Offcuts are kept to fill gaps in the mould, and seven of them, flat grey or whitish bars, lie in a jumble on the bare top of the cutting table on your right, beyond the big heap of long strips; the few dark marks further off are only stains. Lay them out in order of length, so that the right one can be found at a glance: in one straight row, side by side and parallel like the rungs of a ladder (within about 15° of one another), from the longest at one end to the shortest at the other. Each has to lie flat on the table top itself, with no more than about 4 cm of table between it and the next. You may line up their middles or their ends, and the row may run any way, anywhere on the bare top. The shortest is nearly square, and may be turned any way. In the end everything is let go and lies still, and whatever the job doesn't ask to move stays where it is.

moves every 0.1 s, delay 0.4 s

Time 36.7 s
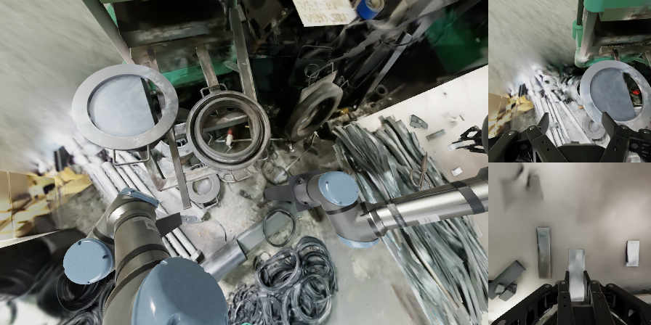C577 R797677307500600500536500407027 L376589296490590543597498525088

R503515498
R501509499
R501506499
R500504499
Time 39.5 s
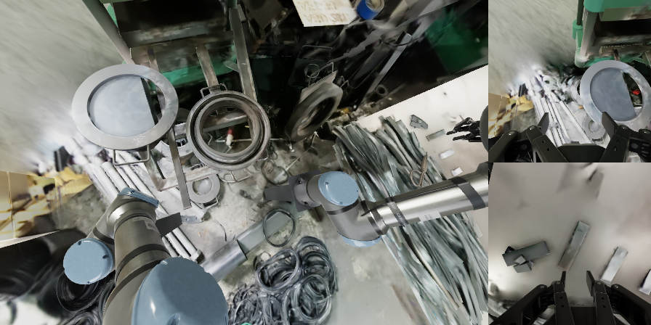C577 R782670325496600502579505439038 L376589296490590543597498525088

R465500538502478502500
R476500525501486501500
R485499516501492501500
R492499509501496500500
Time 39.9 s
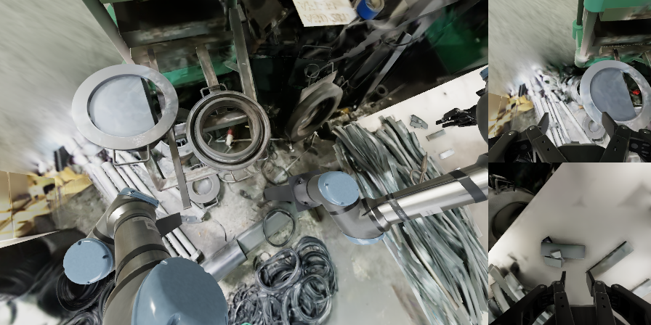C577 R768670341491600502596509473038 L376589296490590543597498525088

R496499505
R498499502
R499498501
hold
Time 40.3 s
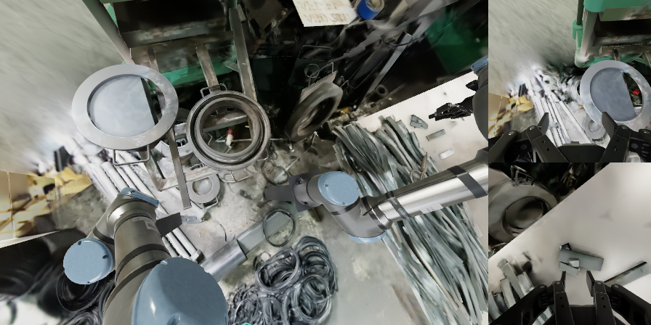C577 R764670346490600502598510481038 L376589296490590543597498525088

hold
hold
hold
hold
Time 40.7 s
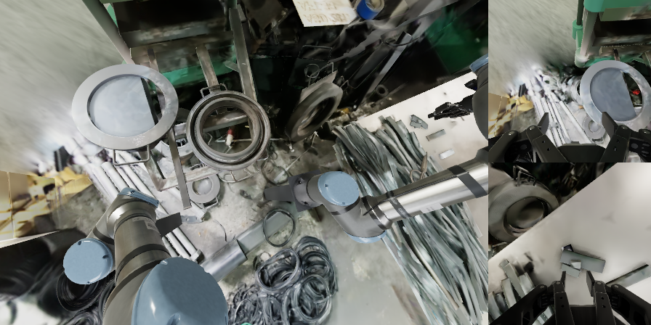C577 R764670346491600502598510482038 L376589296490590543597498525088

hold
R500511500501501500500
R500522499501502499500
R499534500502503499500
R499544500502504498500
R498542500502503499500
R498536500
